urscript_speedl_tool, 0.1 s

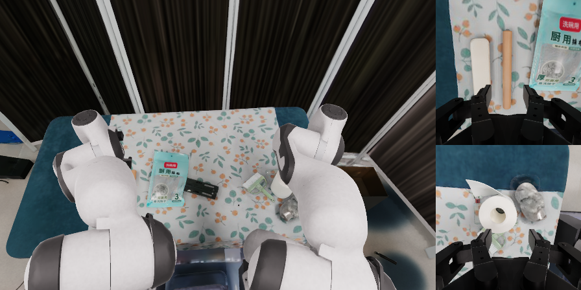R 327 849 457, 0 100 0, 14 0 -99, 52. L -355 899 461, 0 100 0, 100 0 8, 45. Camera 1104, 2 83 55, 100 -3 0

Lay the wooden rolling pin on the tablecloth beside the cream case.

halt
